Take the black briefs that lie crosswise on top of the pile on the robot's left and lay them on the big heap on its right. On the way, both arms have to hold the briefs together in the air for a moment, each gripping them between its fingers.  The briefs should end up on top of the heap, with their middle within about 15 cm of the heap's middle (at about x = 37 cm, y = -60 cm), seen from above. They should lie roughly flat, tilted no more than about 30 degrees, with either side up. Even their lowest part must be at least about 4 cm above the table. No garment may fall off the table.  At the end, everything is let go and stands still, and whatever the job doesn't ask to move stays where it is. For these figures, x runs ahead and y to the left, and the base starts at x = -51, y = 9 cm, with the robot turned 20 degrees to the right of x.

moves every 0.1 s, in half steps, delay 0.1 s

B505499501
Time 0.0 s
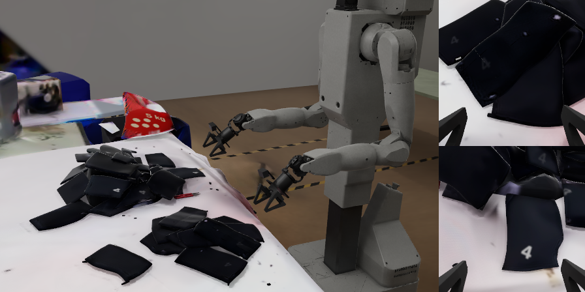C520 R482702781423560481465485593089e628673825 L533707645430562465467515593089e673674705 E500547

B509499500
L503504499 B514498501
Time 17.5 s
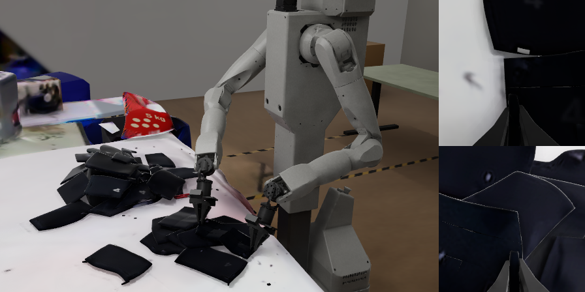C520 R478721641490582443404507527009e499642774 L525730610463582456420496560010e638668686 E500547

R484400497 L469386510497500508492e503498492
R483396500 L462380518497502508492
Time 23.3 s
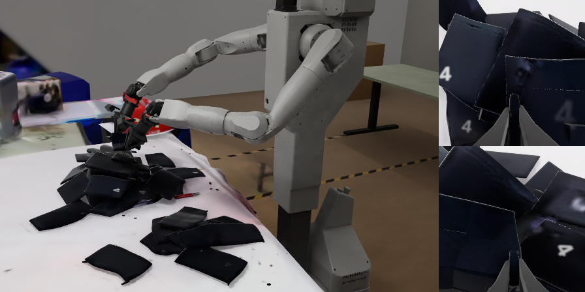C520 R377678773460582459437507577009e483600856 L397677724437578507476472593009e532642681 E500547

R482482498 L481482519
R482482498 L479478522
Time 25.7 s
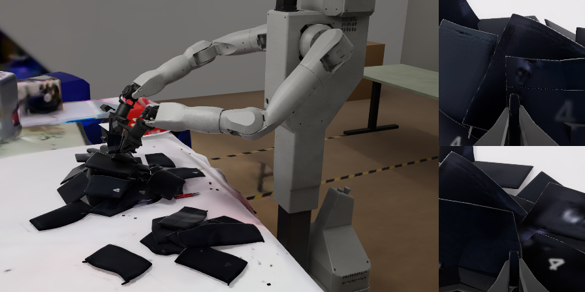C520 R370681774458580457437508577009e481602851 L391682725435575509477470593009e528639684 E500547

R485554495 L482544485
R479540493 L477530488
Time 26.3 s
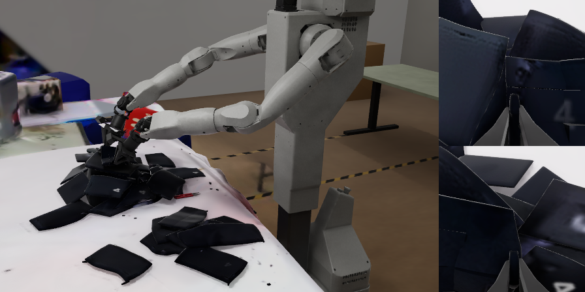C520 R364693771458580457437508577009e477608839 L384693721435576509477470593009e523634689 E500547

R487518500 L485512495
R489518500e500518475 L487508495
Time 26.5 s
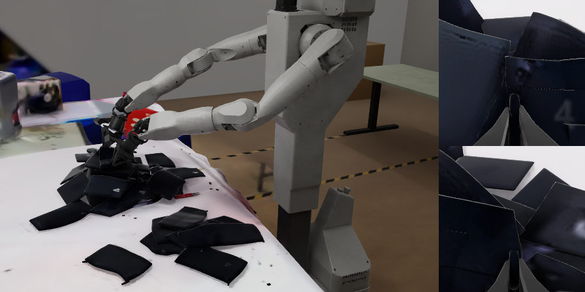C520 R363694769458580457437508577009e477609835 L382695720435576509477470593009e521632691 E500547

R493516502e500518481 L490504499
R494518504 L490506499
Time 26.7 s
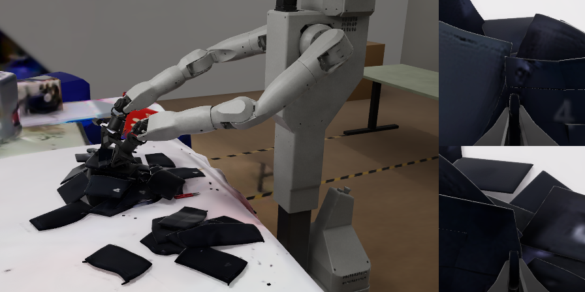C520 R361694769458580457436508577009e476610833 L381695720435576508477470593009e520631692 E500547

R494522504 L491510497
R492518504 L491510497
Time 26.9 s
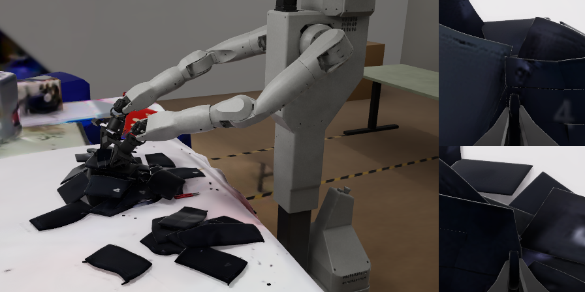C520 R360695769458580457437508577009e476610832 L380696720435576509477470593009e519630694 E500547

R494514504 L494504500
R500512506
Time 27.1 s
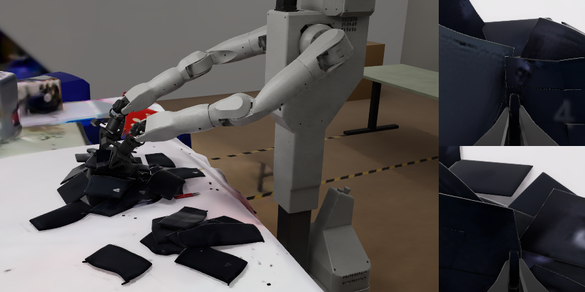C520 R359695768458580456437509577008e476611830 L379696719435576508477470593009e518628695 E500547

R501512509
R503512510 L502504501
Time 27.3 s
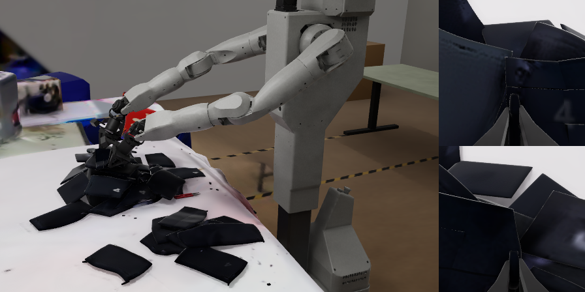C520 R359695768458580456437509577008e476611829 L379696719435575508477470593009e518628695 E500547

R504512508
R503512510
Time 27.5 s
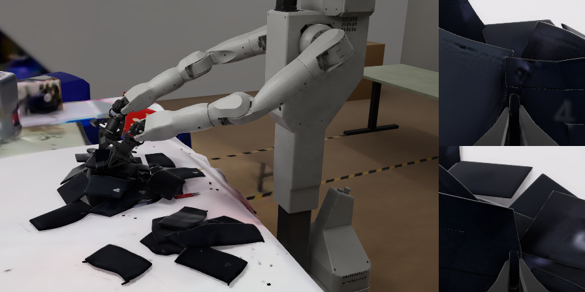C520 R359695768458580456437509577009e476611829 L379696719435576508477470593009e518628696 E500547

R503512510
R504512508
R504512508504502499526 L502502501501500498526
R504512508504502499526 L502502501501500498526
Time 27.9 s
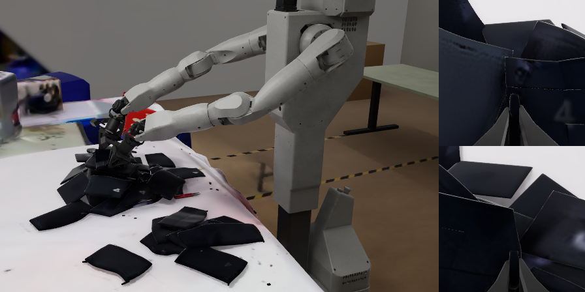C520 R359695768458580457437508577010e476611829 L379696719435576508477470593011e518628696 E500547

R504510506503500499522 L500500500500498500522
R508504496 L499496497
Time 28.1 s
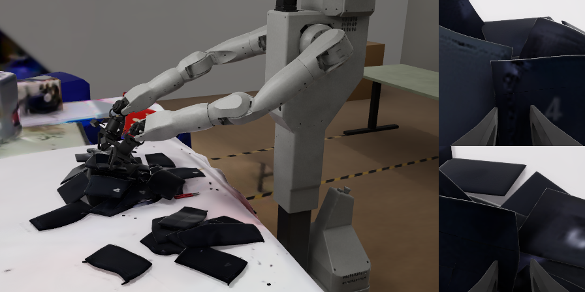C520 R359696770457580459438506578032e476611829 L379696720436576509477470593032e518628696 E500547

hold
hold
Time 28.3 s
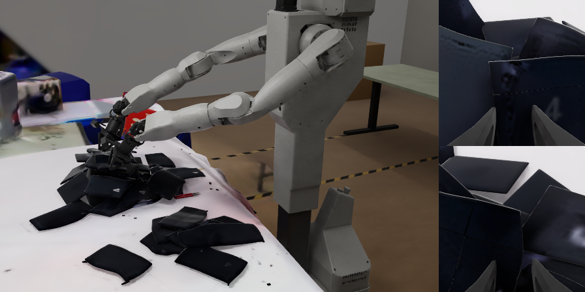C520 R359697770457581459437507578033e476611829 L379696720436576508477471593034e518628696 E500547

hold
R502486501 L503488499
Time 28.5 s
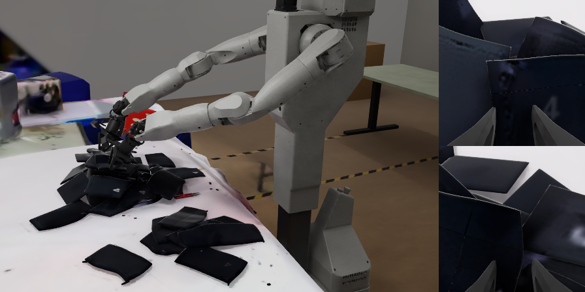C520 R359697770457581459437507578033e476611829 L379696720436576508477471593034e518628696 E500547

R506472502 L505474498
R511450504 L513452498
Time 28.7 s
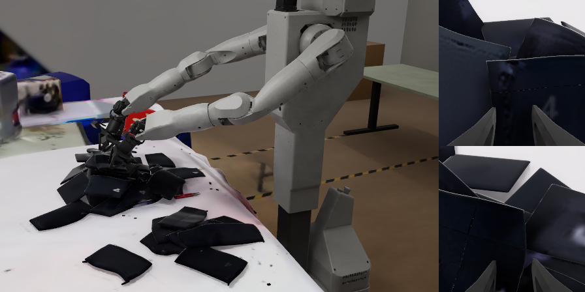C520 R361697769458581459437507577033e476611830 L379695721436576508477471593034e518629695 E500547

R509432516 L520442490
R522414523497502501515 L539434492502502501515
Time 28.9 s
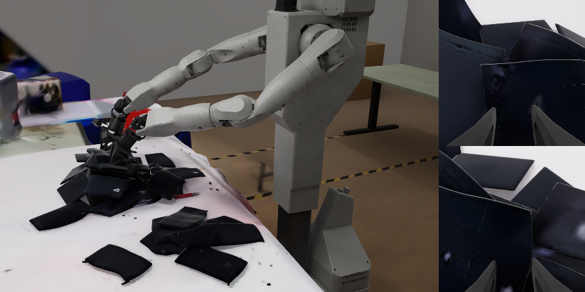C520 R363693769459581459437507577034e477609835 L381689721435576508477471593034e520631691 E500547

R537410528499502502515 L554430496500500500515
R545422529499500502518 L559440500502500501519
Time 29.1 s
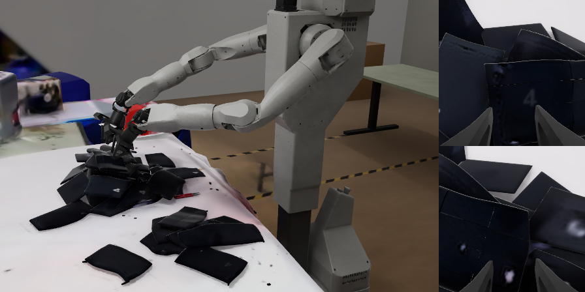C520 R365685770458581459437507578043e478606842 L384682721435576508477471593044e523634686 E500547

R540438531500500500511 L554454502502502501511
R530454523500500500511 L540466501500502500511
